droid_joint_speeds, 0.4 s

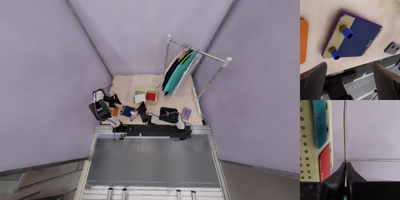R joints 79 120 52 66 57 -90, 240 91 143, 93 37 -3, 2 2 100, 3. L joints 31 95 69 -71 29 15, 234 360 107, 15 -48 -87, 27 -82 50, 72. Camera -164 -15 962, 47 3 -88, 1 -100 -3

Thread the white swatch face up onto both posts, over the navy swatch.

[-0.22, -0.98, -0.77, -0.69, -1.54, 0.20, 1.00, 0.00, 0.00, 0.00, 0.00, 0.00, 0.00, 0.20]
